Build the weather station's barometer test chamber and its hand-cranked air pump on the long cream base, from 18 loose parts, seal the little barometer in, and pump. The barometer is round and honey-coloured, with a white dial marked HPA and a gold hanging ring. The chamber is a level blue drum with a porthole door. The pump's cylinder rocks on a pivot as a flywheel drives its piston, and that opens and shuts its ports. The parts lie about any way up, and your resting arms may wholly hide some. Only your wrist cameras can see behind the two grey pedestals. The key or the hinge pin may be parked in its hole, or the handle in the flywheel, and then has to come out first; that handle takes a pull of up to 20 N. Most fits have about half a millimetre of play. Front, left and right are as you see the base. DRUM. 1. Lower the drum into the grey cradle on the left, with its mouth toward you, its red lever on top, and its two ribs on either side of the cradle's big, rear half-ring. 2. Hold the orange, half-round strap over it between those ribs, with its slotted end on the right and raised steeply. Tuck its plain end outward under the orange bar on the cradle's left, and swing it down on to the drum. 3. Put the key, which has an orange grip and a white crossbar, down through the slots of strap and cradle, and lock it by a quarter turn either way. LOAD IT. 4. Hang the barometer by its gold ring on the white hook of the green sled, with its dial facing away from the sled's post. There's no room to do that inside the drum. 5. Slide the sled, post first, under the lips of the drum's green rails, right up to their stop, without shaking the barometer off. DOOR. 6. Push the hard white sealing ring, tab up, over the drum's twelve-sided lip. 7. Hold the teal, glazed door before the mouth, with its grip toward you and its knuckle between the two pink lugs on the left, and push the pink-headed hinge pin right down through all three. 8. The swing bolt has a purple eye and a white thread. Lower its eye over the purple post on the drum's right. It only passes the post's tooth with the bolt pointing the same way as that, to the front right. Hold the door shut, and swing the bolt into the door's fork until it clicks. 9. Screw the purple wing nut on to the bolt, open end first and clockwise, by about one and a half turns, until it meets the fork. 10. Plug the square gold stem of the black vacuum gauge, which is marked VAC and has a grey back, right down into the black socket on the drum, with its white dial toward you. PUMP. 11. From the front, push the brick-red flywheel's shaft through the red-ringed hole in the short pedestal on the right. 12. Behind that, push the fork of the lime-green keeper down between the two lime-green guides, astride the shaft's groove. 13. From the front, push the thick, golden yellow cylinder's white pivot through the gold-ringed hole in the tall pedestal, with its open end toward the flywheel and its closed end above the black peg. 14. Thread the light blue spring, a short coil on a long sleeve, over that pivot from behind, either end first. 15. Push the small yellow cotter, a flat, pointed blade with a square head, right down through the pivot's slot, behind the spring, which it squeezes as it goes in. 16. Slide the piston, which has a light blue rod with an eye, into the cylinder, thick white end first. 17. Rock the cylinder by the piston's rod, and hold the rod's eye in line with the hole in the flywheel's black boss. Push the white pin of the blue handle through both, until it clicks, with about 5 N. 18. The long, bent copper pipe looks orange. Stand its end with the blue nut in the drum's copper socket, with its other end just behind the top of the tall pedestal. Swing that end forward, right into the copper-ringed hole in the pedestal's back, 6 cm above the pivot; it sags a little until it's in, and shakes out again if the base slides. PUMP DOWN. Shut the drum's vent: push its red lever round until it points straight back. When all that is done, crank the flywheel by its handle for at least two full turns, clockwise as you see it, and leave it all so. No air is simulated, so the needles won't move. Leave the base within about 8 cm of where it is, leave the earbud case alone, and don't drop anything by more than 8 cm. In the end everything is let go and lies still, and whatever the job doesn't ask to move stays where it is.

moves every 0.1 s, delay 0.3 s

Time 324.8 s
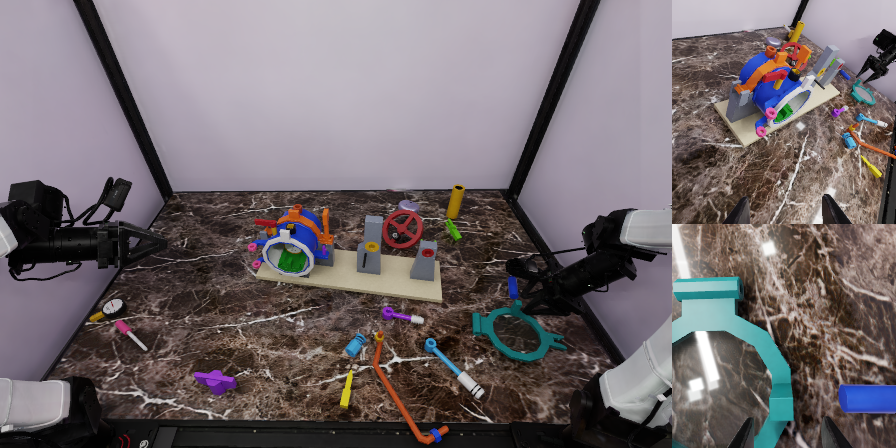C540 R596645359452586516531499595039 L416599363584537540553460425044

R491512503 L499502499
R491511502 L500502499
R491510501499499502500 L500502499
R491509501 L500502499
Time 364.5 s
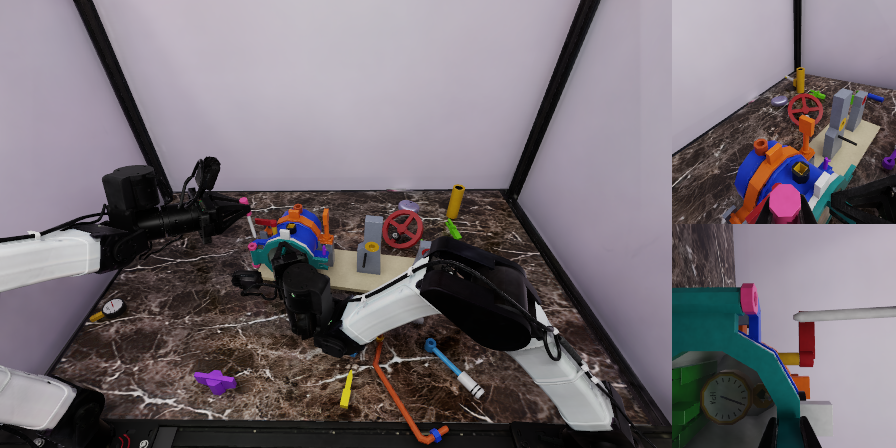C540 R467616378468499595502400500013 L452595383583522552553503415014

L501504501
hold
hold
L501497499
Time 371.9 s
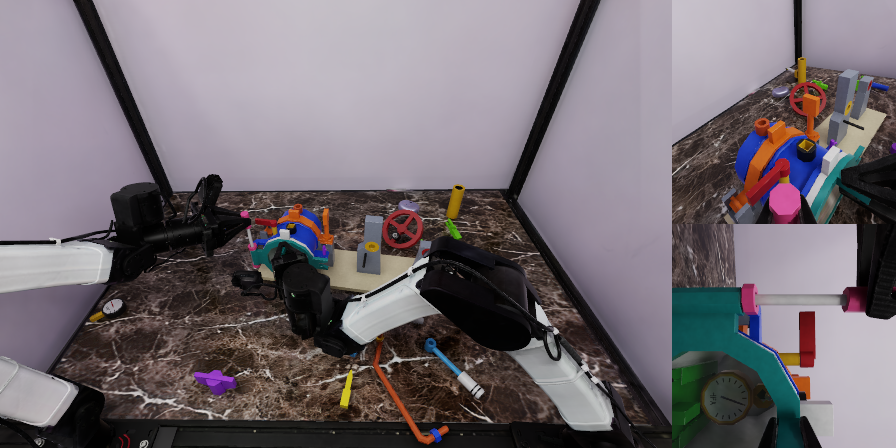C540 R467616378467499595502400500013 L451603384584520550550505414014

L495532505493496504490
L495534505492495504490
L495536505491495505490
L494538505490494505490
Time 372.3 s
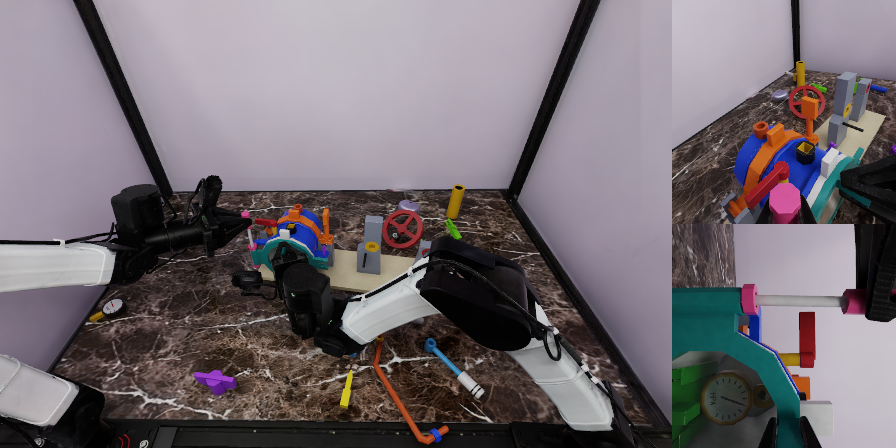C540 R467616378467499595502400500013 L451603384585518549549506413014

L494540506490494506490
L493542505489494506490
L493544506488494507490
L492546506488493507490
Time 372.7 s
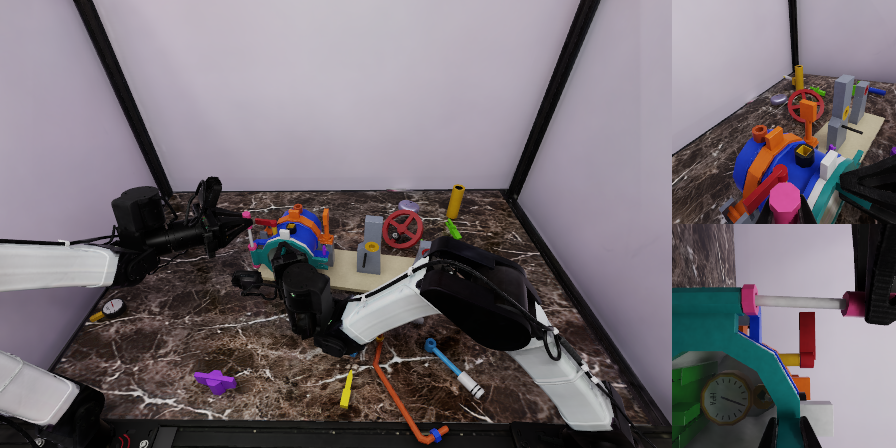C540 R467616378467499594502400500013 L452603384586515549548508413014

L492548506487493507490
L491552505486493508490
L491555505484493509490
L491555505483492509490
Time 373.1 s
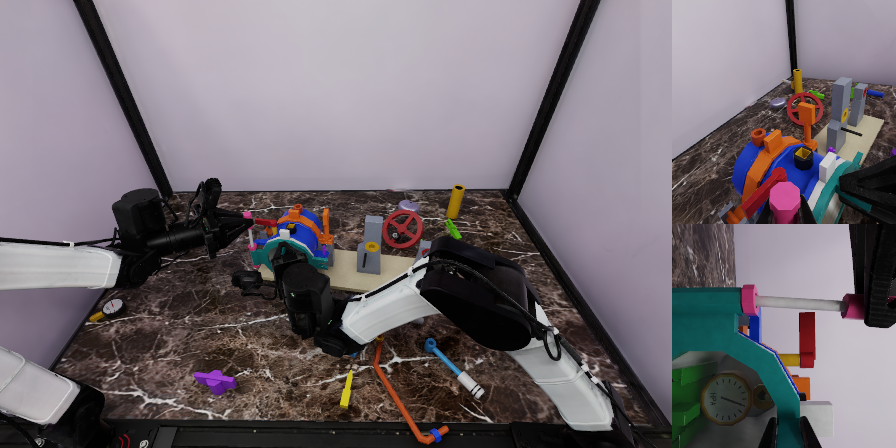C540 R467616378467499594502400500013 L452603383587512548547510412014

L490558505481492510490
L489561504480491511490
L489563504479491511490
L489564504478491511490
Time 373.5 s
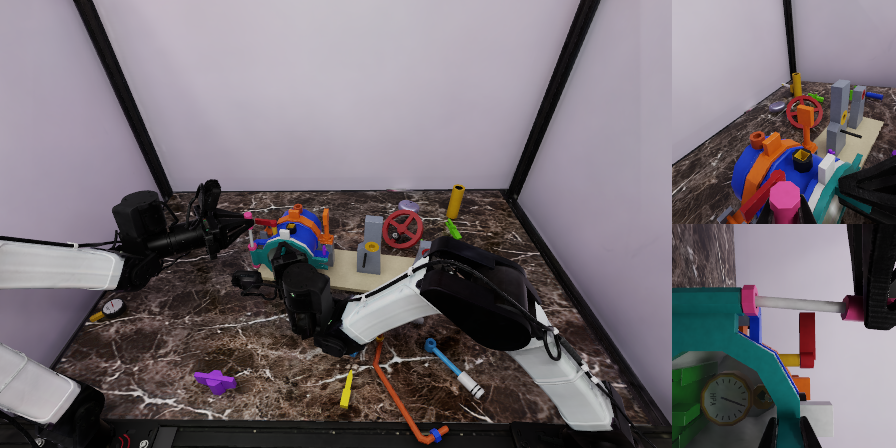C540 R467616378467499594502400500013 L453603383587511548547510412014

L488566504478491511490
L488567503477491512490
L488566503478491512490
L488565503478491512490
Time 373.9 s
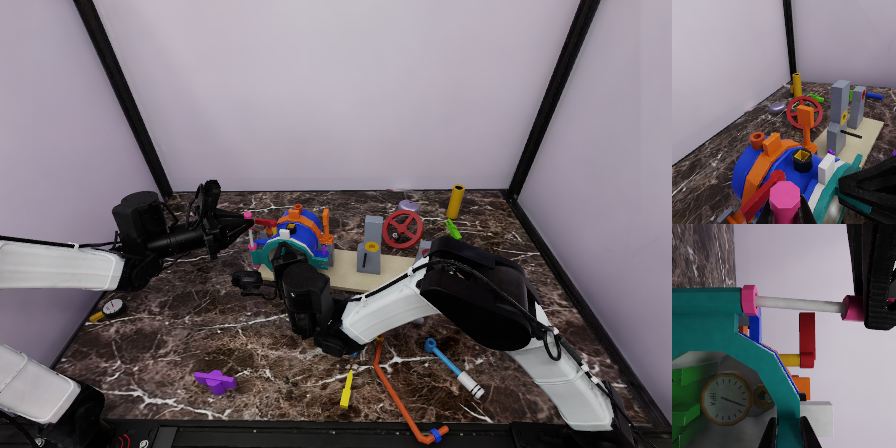C540 R467616378467499594502400500013 L453603383587510548547510412014

L488565503478491512490
L488565503478491512490
L488565503478491512490
L488566503478491512490
L488566503478491512490
L488565503478491512490
L488565503478491512490
L488565503478491512490
L488565503478491512490
L488565503478491512490
L488565503478491512490
L500500500500500500490
hold
L500503500
L499504501
L498501502499499499490
L497499502499500497490
L496499502499500496490
L497499502498500495490
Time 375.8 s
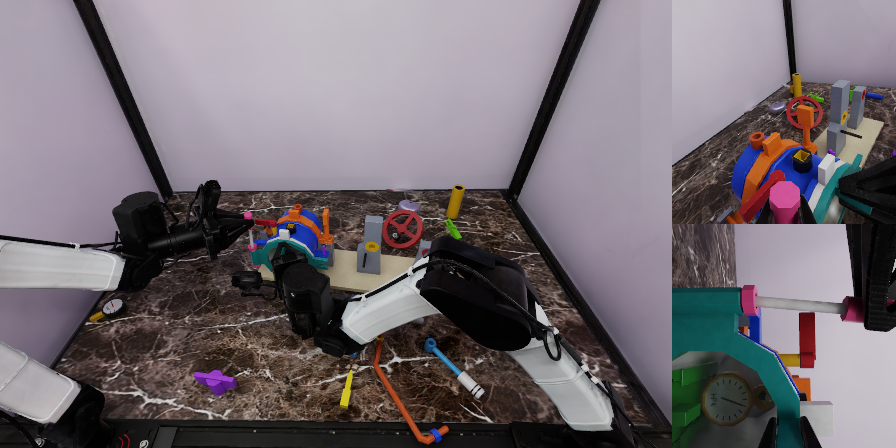C540 R467616378467499594501400500013 L453603383587510548547510412014

L497500502497500495490
L497501503495500495490
L496502504494499495490
L496503504494499495490
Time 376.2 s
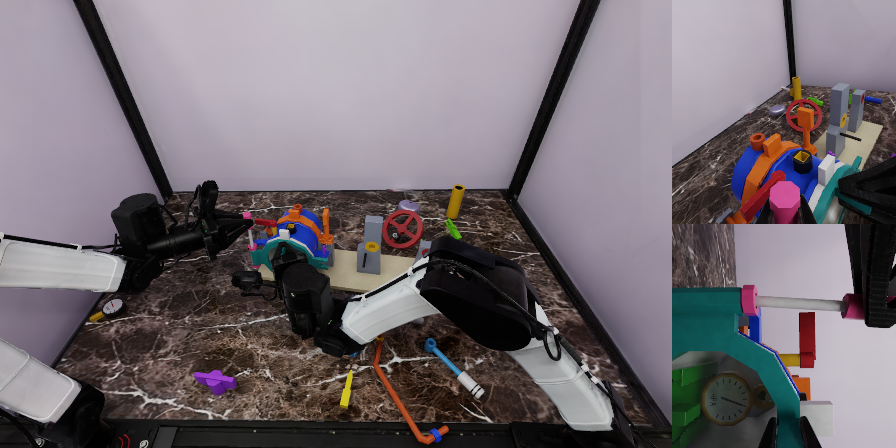C540 R467616378467499594501400500013 L452603383588507548547509412014

L497503503495499496490
L498503502496499498490
L498503502496499499490
L499503502497499499490
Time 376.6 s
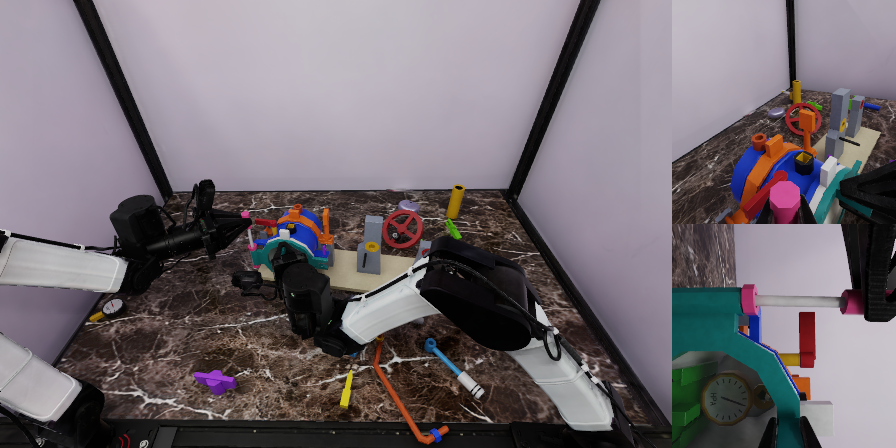C540 R467616378467499594501400500013 L451603384588505548547504412014

L499503502497499499490
L499503502497499499490
L499503501
L499503501
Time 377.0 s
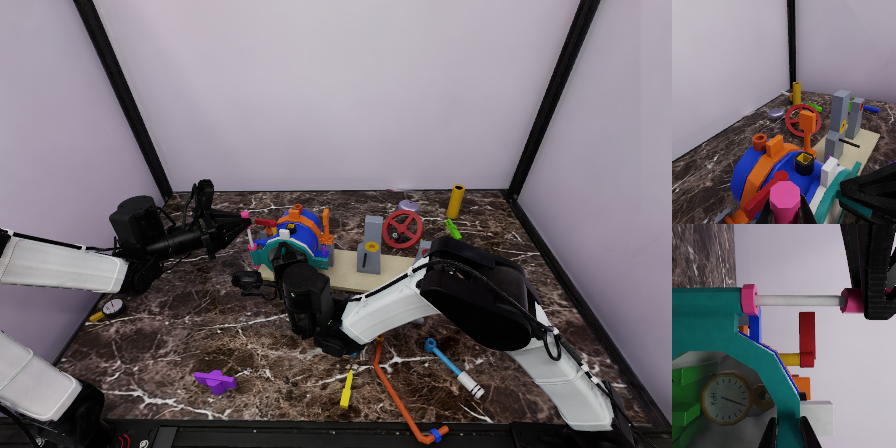C540 R467616378467499594501400500013 L451603384588505548548503412014

L499503501
L500503501
L500503501
L500503500
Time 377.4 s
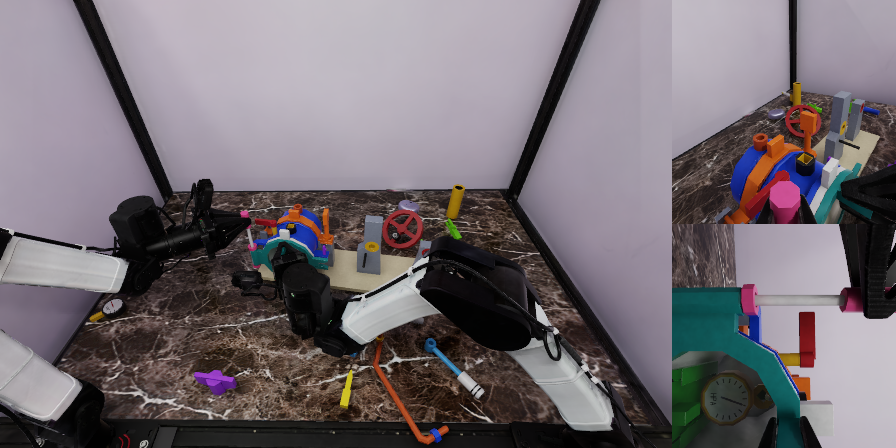C540 R467616378467499594501400500013 L451603384588505548548502412014

L500502500
L500502500
L499504501499501501490
L498505501
L499505500
L499505500
L499505500
L499505500
L499505500
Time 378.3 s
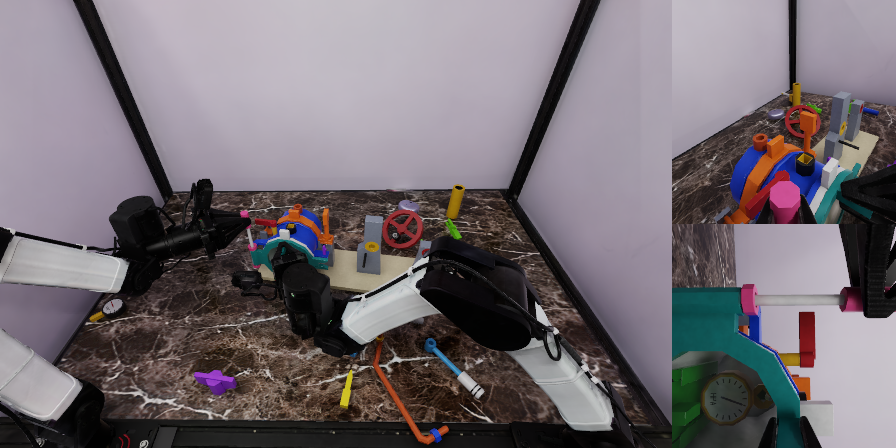C540 R467616378467499594501400500013 L451603384588504548548502412014

L499505500
L499505500
L499505501
L499505501
L500505500
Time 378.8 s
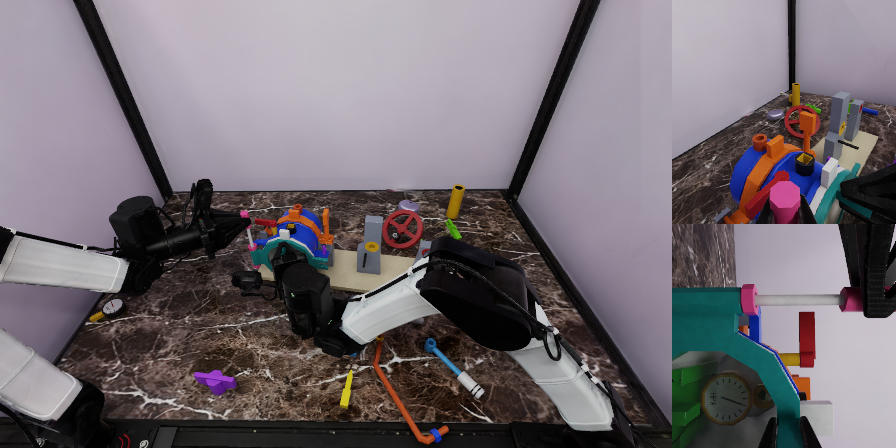C540 R467616378467499594501400500013 L451603384588504547547502412014

L500505501
L500504501
L500504501
L500506501
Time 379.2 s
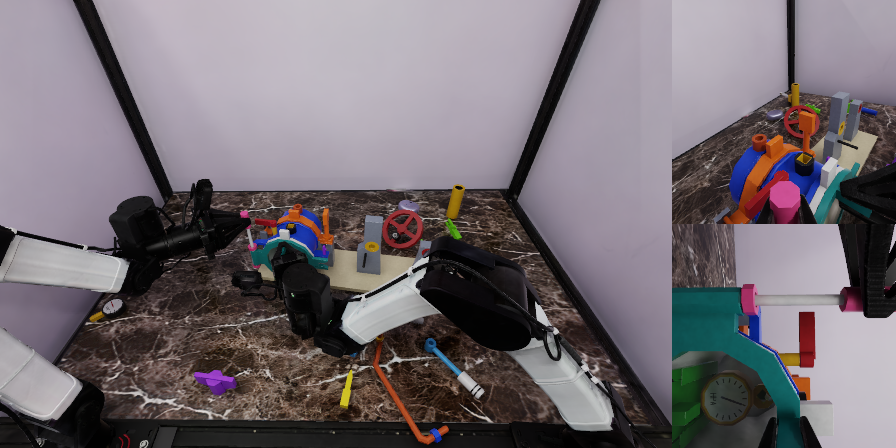C540 R467616378467499594501400500013 L451603384588504547547502412014

L500507501
L500507501
L500507501
L500507501
L499507501
L500507501
L500507501
L500507501
L500507501
L500507501
L500507501
L500507501
L499507501
L500507501
R500500499 L500507501
R499500499 L500507501
L500507501
L500507501
L500507501
L499507501
L500507501
L500507501
L499507501
L499507501
L499507501
L500507501
L500507501
L500507501
L499507501
R499499499 L500507501
R499499499 L500507501
L500507501
L500507501
L500507501
L500507501
L500507501
L499507501
L500507501
L500507501
L499507501
L499507501
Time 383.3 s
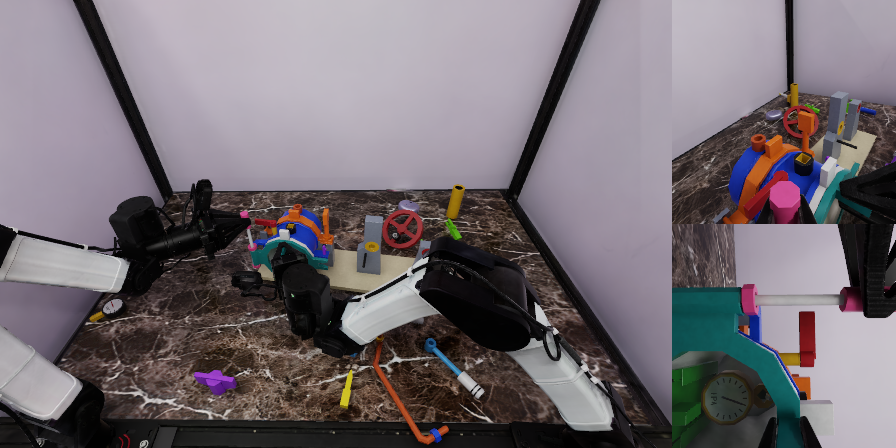C540 R467616378468499595501400500013 L451603384589504546546502411014

L500507501
L500507501
L499507501
R499499500 L500507501
R498499499 L500507501
R498499499 L499507501
R498498499 L500506501
L500506500
hold
L499493499
L499493499
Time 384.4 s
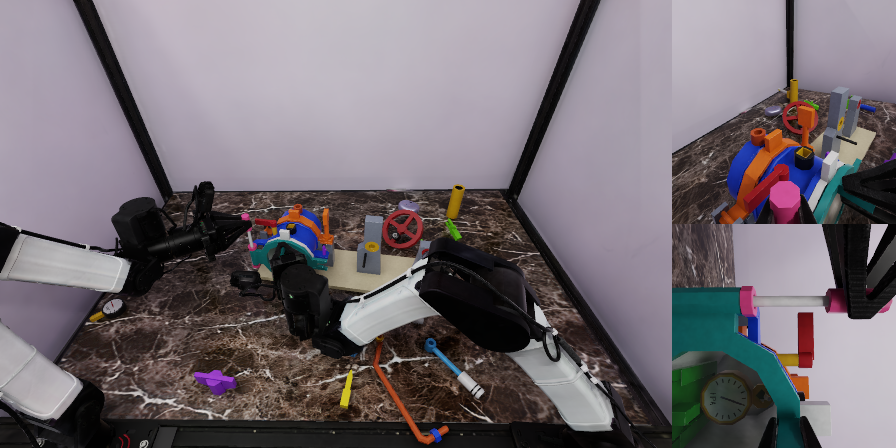C540 R467616377469499595502400500013 L451606384589507546546499411014

L499493499
L499493499
L500493499
L500494499
L499494499
L499494499
L500494499
L500494499
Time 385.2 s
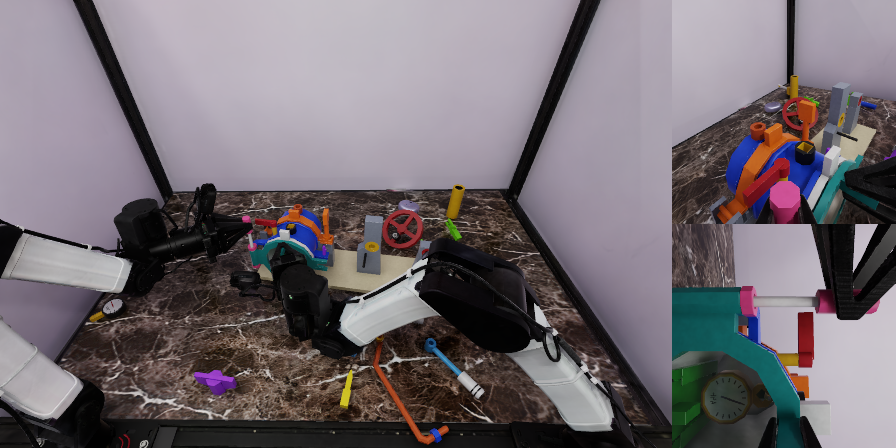C540 R467616377469499595502400500013 L451606384588507547547500412014

L499495499
L499496499
L499496499
L499496499
L499497500
L499496500
L499496500
L499496500
L499496500
L499496500
L499496500
L499496500
L499496500
L499496500
L499496500
L499497500503500500490
L499498500
L499500500
L499502500
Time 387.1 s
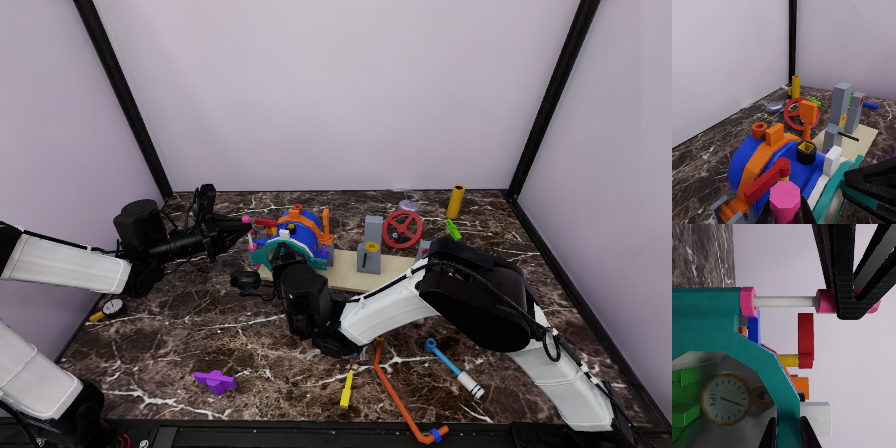C540 R467616378468499595502400500013 L451606384588507547547500412014

L500501501
hold
L500501502
L500501502
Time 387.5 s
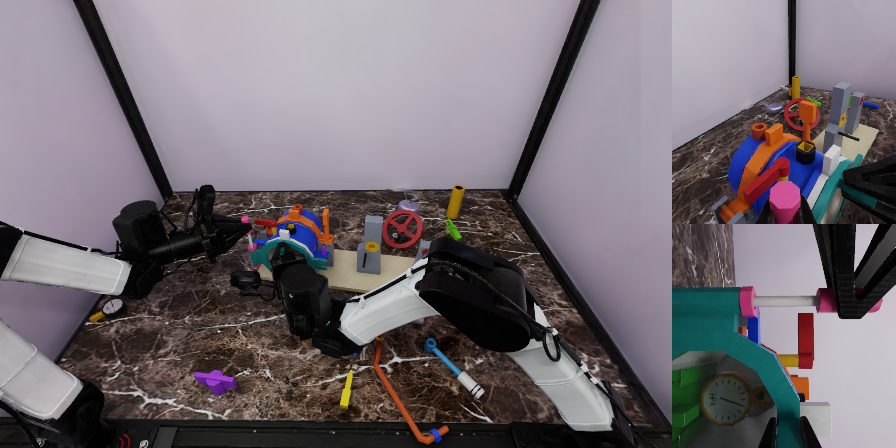C540 R467616378468499595502400500013 L451606384588506547547501412014

L500502502
L500502502
L500501502
L500501502
L500501502
hold
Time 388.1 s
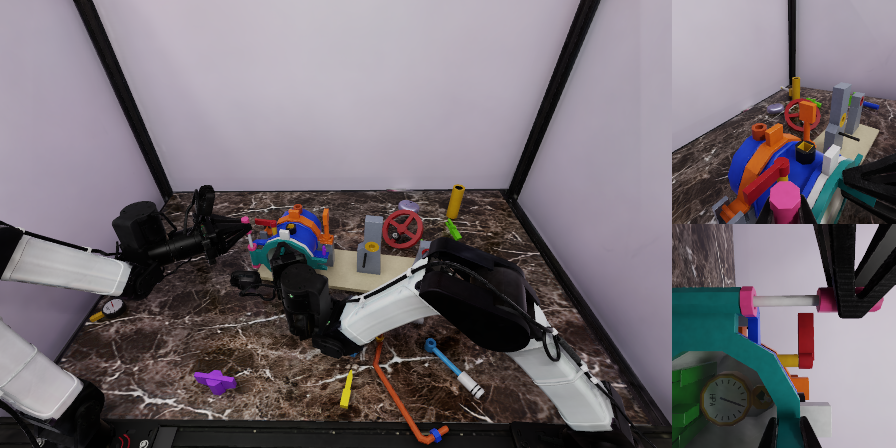C540 R467616378468499595502400500013 L450606384588506547547502412014

hold
hold
L500498501
L500498501
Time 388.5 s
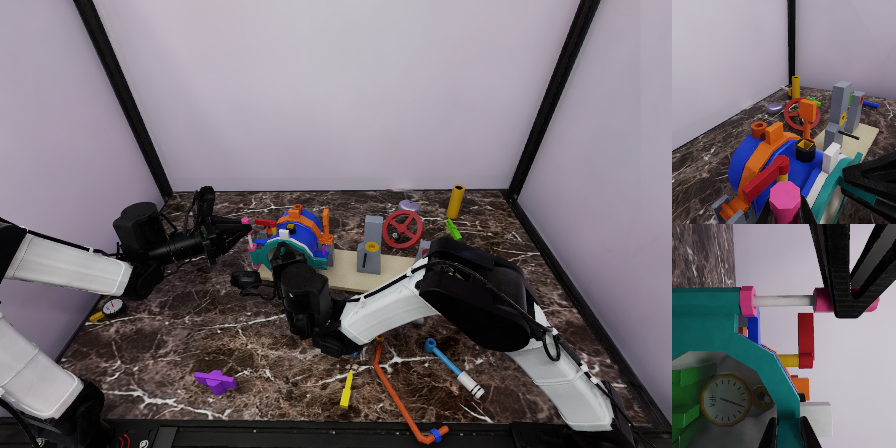C540 R467616378468499595502400500013 L450607384588506547547501412014

hold
L500499501
L500501501
L500504501
L500503500
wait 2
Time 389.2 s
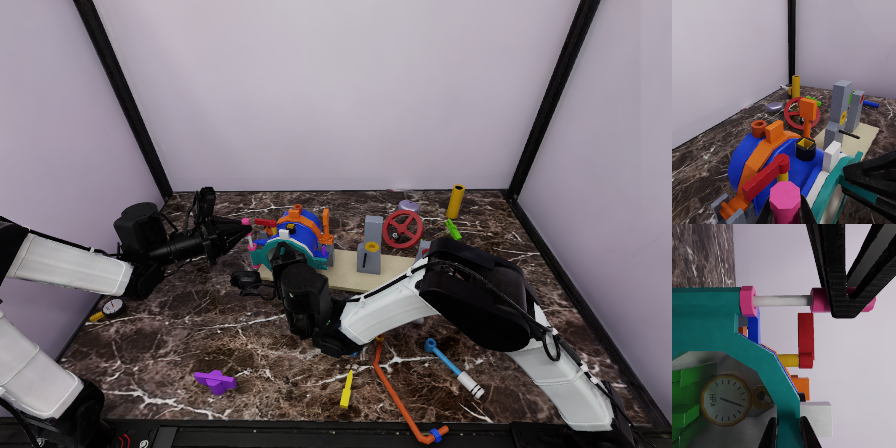C540 R467616378468499595502400500013 L450608384588506547547501412014

hold
hold
hold
hold
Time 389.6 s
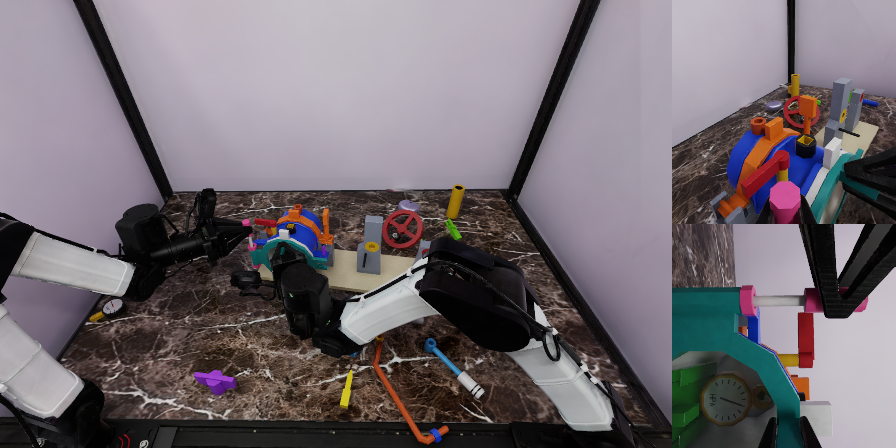C540 R467616378468499595502400500013 L450609384588506547547501412014

hold
L502499499
L503499499501501499490
L503501499
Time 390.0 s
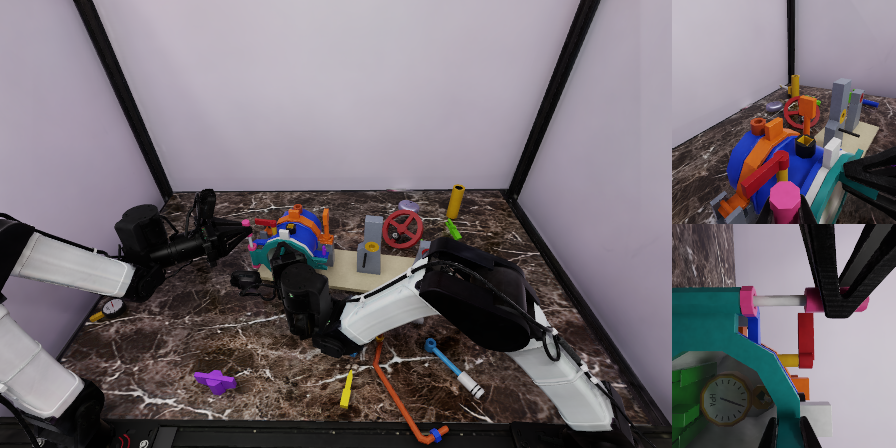C540 R467616378468499595502400500013 L450609384588506547547502412014

L503503499
L502504499499501500490
L502506499
L502505500
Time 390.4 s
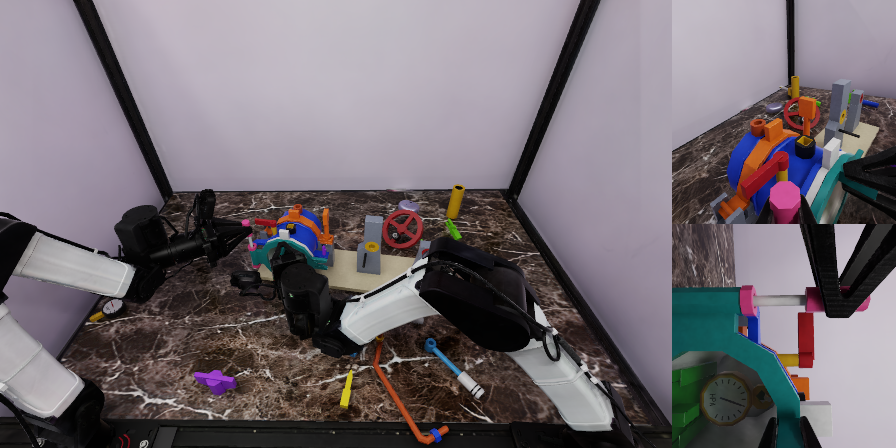C540 R467616378468499595502400500013 L450609384588505547547503412014

L502505500
L502505500
L502505500
L502505500
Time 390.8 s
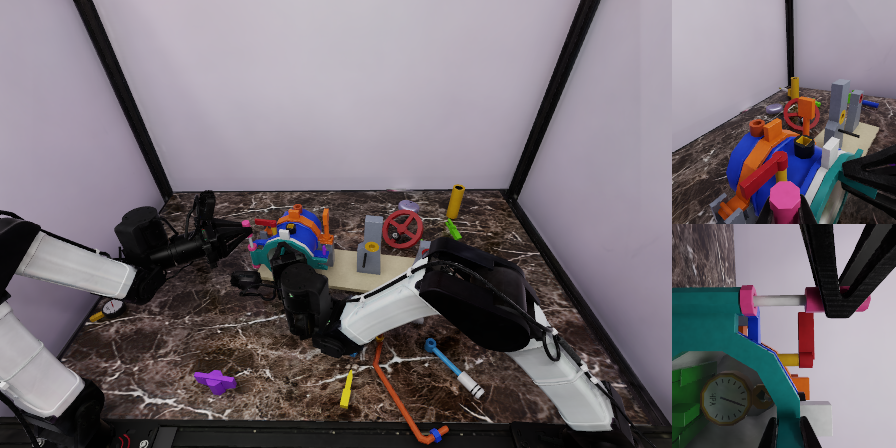C540 R467616378468499595501400500013 L451609384588504547546503411014

L502505500
L502504500
L502504500
L502504500
L502504500
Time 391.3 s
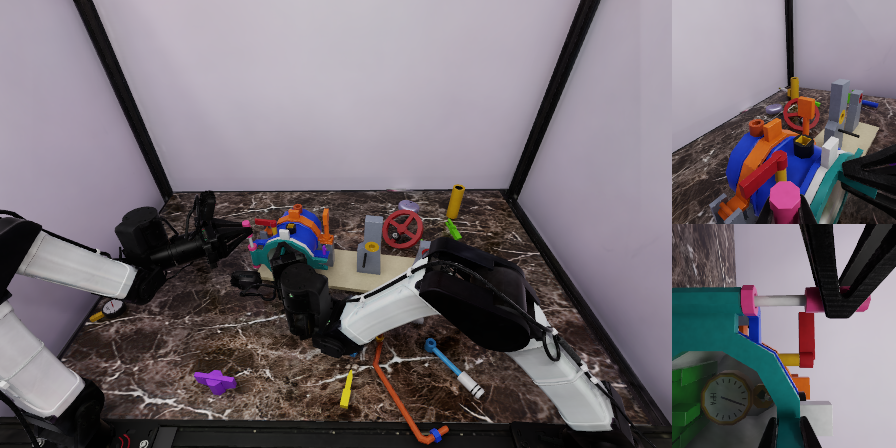C540 R467616378468499595501400500013 L451609384589504546546503411014

L501503500
L500503500
hold
L500496499
L501496499
L500496499
L500496500
